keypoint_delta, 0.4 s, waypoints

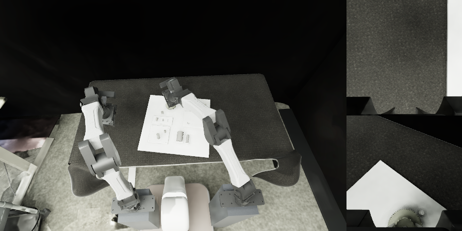R -40 955 711, -36 73 59, 85 0 52, 29. L -343 858 507, 4 93 37, 100 0 -9, 33. Camera 996, -2 84 55, 100 3 0

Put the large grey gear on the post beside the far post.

R499504504529505508478506478 L501499500494501501503500500
